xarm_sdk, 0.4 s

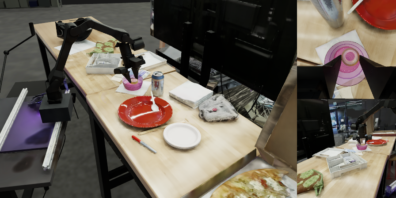R 414 63 60, 21 -27 -94, -79 -62 1, 41. Camera 312 -1167 718, 13 83 -54, 99 -15 0
arm.set_servo_cartesian([413.9, 62.5, 59.7, 179.6, -19.9, -51.7])
arm.set_gripper_position(403)

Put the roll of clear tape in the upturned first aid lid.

arm.set_servo_cartesian([414.3, 62.6, 86.1, 179.5, -19.9, -51.7])
arm.set_gripper_position(331)
